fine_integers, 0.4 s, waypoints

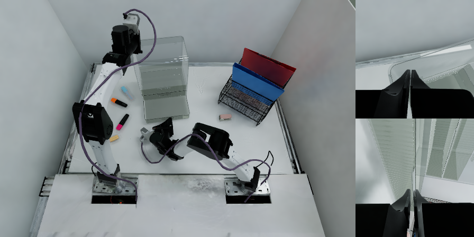R 322 64 54, 96 13 -24, 24 4 97, 4. L 579 201 339, 95 -17 -26, -18 -98 0, 0. Camera -166 17 965, 48 0 -88, 0 -100 0
32182,6450,5394,13042,14974,11636,377,57892,20087,33914,23993,-2217,18417,0

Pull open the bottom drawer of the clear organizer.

29839,5865,5510,13193,15113,11745,0,57803,20082,32635,24368,-2265,17976,0
